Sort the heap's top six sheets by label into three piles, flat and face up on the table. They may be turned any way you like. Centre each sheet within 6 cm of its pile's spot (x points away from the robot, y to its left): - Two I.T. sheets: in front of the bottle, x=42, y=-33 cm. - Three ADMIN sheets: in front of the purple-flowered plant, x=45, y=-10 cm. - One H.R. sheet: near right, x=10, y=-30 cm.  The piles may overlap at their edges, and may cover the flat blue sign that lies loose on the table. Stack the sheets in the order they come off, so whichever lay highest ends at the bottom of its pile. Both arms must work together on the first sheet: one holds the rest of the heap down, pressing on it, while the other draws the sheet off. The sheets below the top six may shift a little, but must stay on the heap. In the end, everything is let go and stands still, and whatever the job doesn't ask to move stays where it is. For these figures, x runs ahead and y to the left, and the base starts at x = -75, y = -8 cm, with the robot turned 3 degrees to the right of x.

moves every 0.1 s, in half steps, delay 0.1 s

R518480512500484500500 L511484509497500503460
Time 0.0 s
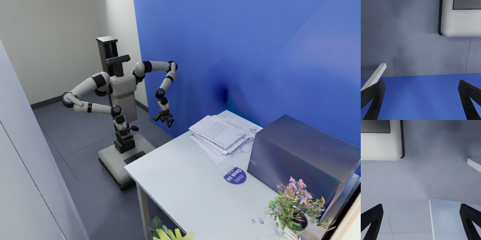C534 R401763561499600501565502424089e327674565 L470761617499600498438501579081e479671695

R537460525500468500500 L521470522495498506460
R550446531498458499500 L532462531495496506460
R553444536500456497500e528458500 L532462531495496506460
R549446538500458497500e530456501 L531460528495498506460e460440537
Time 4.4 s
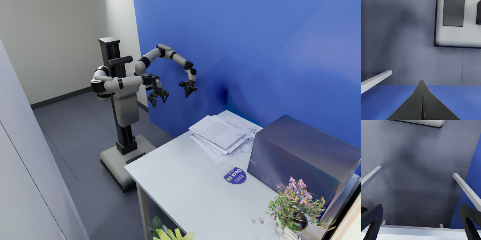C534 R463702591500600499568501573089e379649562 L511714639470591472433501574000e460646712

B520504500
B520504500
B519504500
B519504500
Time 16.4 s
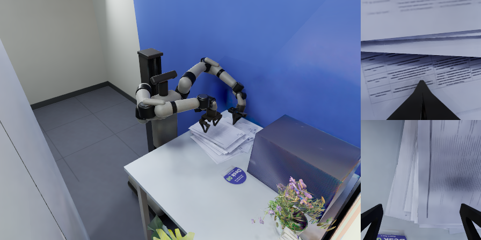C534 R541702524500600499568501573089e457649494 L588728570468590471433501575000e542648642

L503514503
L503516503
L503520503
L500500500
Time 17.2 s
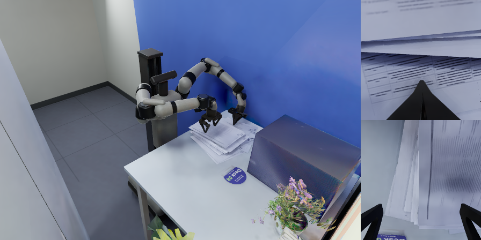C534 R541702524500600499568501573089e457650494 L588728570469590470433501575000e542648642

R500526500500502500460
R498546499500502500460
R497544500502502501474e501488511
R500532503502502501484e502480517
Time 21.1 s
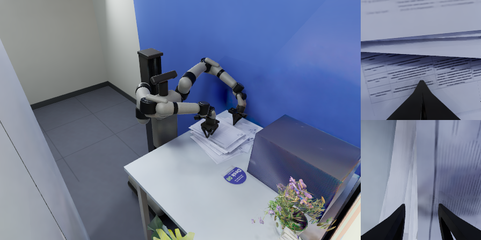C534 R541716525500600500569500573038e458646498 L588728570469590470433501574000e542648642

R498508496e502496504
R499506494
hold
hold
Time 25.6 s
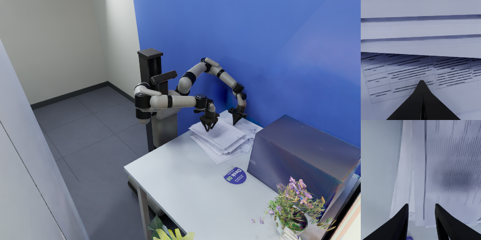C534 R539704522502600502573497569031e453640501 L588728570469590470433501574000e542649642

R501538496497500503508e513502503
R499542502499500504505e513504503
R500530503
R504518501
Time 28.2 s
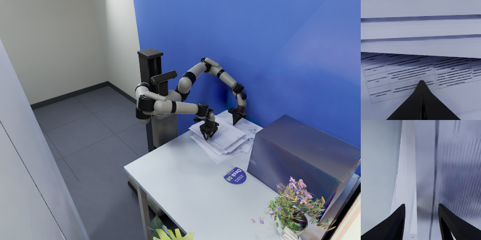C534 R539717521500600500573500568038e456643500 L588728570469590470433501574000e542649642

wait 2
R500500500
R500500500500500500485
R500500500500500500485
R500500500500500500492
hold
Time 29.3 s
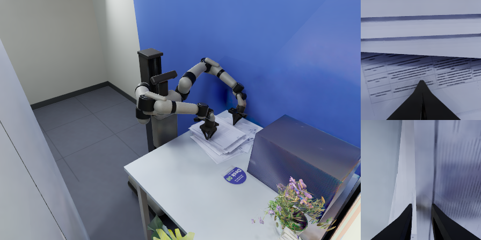C534 R539717521500600500573500568010e456643500 L588728570469590470433501574000e542649642

R500500500500500500491
R500500500500500500493
R500500500500500500493
R500500500500500500493
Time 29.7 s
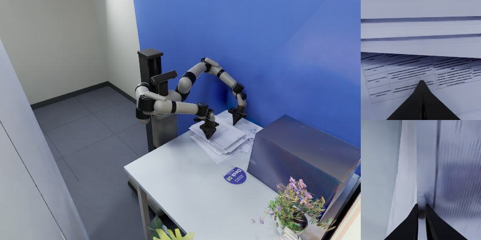C534 R539717521500600500573500568008e456643500 L588728570469590470433501574000e542649642

R500478500
R500456500
R501430498501500498493
R504410495502500494493
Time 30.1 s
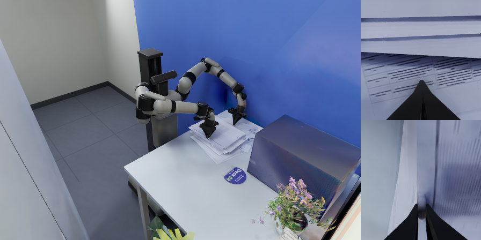C534 R539712522500600501573499568008e454642501 L588728570469590470433501574000e542649642

R505406488509506486493
R503408487514510480493
R503416487517512476493
R505422491519510474493
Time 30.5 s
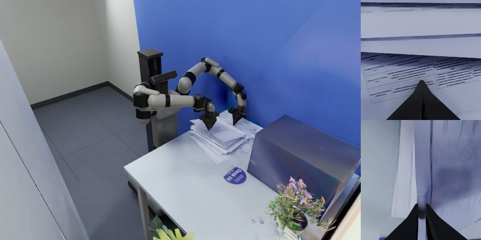C534 R540694519514598511577483562008e446638502 L588728570469590470433501574000e542649642

R502434494519510474493
R504436493519510474493
R501460496513506485493
R500480500505502494493
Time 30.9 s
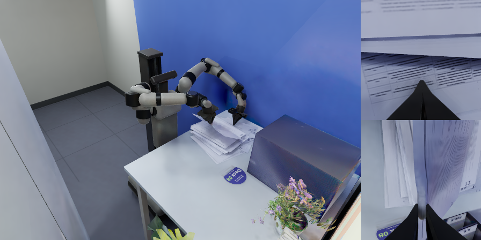C534 R540685517527594519577467555008e440638502 L588728570469590470433501574000e542649642

R499494507
R501494506
R501494506
R501494506
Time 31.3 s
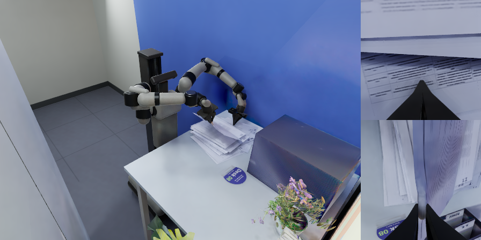C534 R540685518527594519577467555008e439638502 L588728570469590470433501574000e542649642

R500494503
R500496503
hold
hold
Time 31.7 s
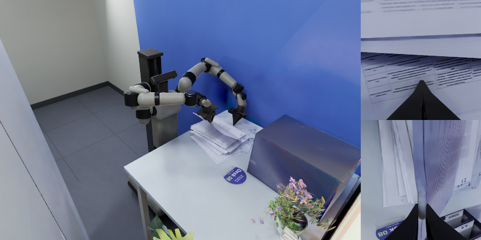C534 R540685518527594520577466555008e439637502 L588728570469590470433501574000e542649642

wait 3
R510472488505512491493
R519446477508524484493
R515452476504522485493
R513454475504522485493
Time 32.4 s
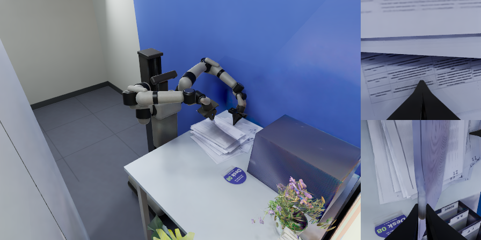C534 R543677516538590520578457545008e436636503 L588728570469590470433501574000e542649642

R519448467508528484493
R513456472506522487493
R514460470506524487493
R520460460508532484493
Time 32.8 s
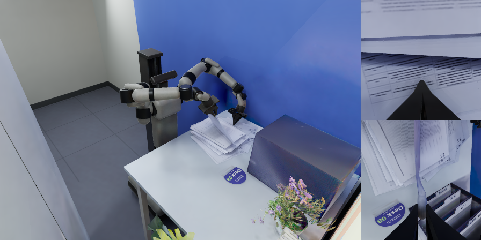C534 R546669512548586519580449532008e433635505 L588728570469590470433501574000e542649642

R514470439507538482493
R507484428504538483493
R488498420503534487493
R474502424502528491493
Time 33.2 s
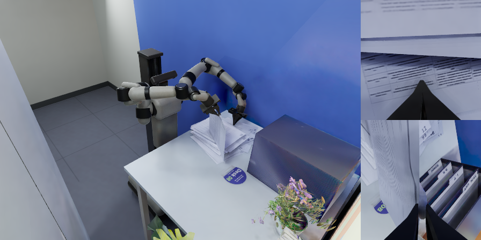C534 R547664499563578509577437509008e427634507 L588728570469590470433501574000e542649642

R468500422501526493493
R465500422498524493493e462512500
R461504424499522494493e464514499
R458504425502520494493
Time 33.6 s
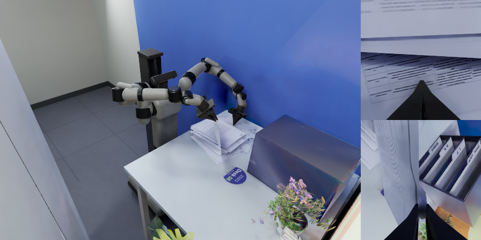C534 R542663487567575500575433500008e422635508 L588728570469590470433501574000e542649642

R472504443500516497493
R470508445498514499493
R465510435500516497493
R453508418501520496493
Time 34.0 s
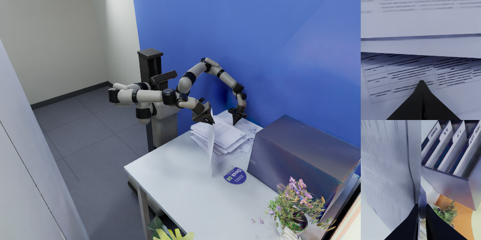C534 R535662476569572493571430492008e417637508 L588728570469590470433501574000e542649642

R465508438501516498493
R468508445500514500493
R465508438498514499493
R454508421498518499493
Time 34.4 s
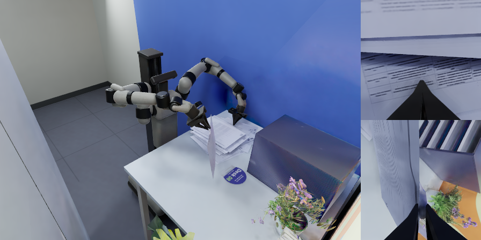C534 R530661467570570487569429487008e414638509 L588728570469590470433501574000e542649642

R464512440500514500493
R470512445498512499493
R468510438500514497493
R459510420500520497493
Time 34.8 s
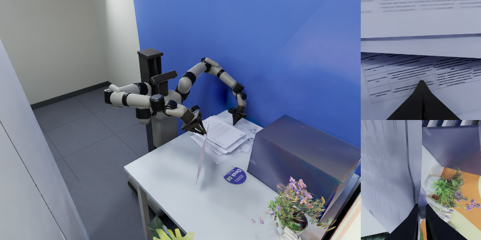C534 R524661454570568480566427481008e412639509 L588728570469590470433501574000e542649642

R467510439498516499493
R476510441498516499493
R476510431500518497493
R472512415498524496493
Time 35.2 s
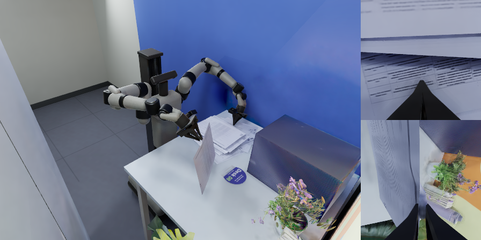C534 R519661445570566473562425476008e412640508 L588728570469590470433501574000e542649642

R481512441498516499493
R496510445497518497493 L500488503
R505508431497522495493 L500474503
R506508420497526495493e527516468 L501464506
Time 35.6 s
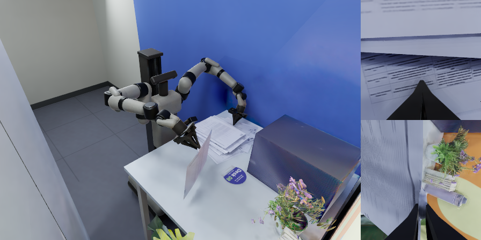C534 R518662430567563461554422469008e415641505 L588727571468590472434500575000e541648642

R512514419497526495493e534518465 L502452504497500497517
R516522423497526495493 L501442506497500497517
R519528423498526496493 L499436504497500497515
R512520450498516499493 L502454501
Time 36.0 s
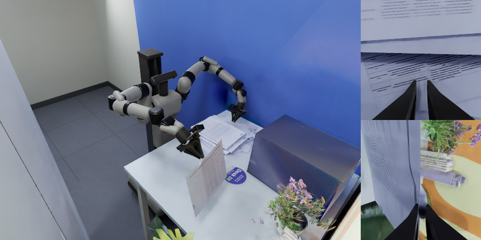C534 R521664416562559449546419462008e422644500 L587719572468590471434500575013e539647644

R520516454497514497493 L496456505497500497540
R524514439495516496493 L491450511498500499540
R531520430494518495493 L490438515497500497528
R520528460498512499493 L495456509498500496510
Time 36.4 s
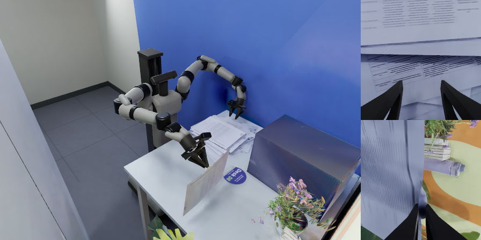C534 R526666406559555441539417461008e430647495 L585712575468590471434500575050e534645646

R526528465498506499493 L490458512498500496540
R533522450495506496493 L482452519498500499539
R538522444495506496493 L482444522497500497526
R546546453497502500493 L493462512498500496508
